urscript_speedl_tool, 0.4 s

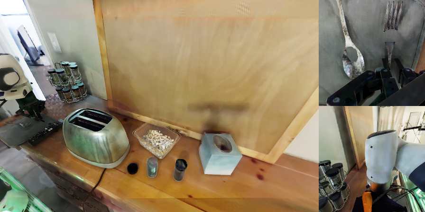R -656 521 584, 0 100 1, 33 -1 94, 14. Camera 546, 3 57 82, 100 -5 0

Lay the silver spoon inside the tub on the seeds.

speedl(in_tool([0.076, -0.058, -0.120, -0.02, 0.00, -0.19]), a=5)
rq_move(179)
